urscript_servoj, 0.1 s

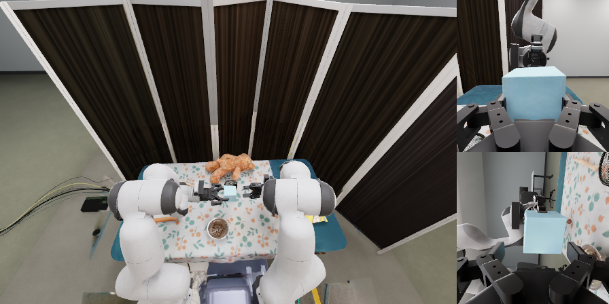R joints 23 19 -39 -136 78 76 -113, 433 -114 233, -3 100 -8, 5 -8 -100, 85. L joints -3 18 1 -140 -93 91 113, 435 -15 214, 2 -100 0, -100 -2 1, 59. Camera -120 -7 1131, 70 -2 -71, -2 -100 1
servoj([0.3933, 0.3372, -0.6853, -2.3744, 1.3657, 1.3255, -1.9769]) # right
rq_move(1) # right
servoj([-0.0469, 0.3225, 0.0170, -2.4400, -1.6210, 1.5833, 1.9708]) # left
rq_move(79) # left

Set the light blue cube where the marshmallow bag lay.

servoj([0.3515, 0.4437, -0.6516, -2.3361, 1.4063, 1.2504, -1.9828]) # right
rq_move(0) # right
rq_move(198) # left
